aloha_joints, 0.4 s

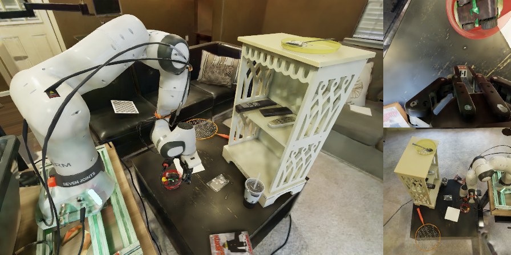R joints 16 65 -1 -126 19 191 45, 395 61 98, -1 -7 -100, 75 66 -5, 15. Camera 82 -498 900, 42 70 -58, 85 -52 -1
[0.271, 1.137, -0.024, -2.207, 0.332, 3.336, 0.790, 0.18]

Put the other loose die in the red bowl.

[0.293, 1.132, 0.032, -2.316, 0.250, 3.460, 0.713, 0.00]
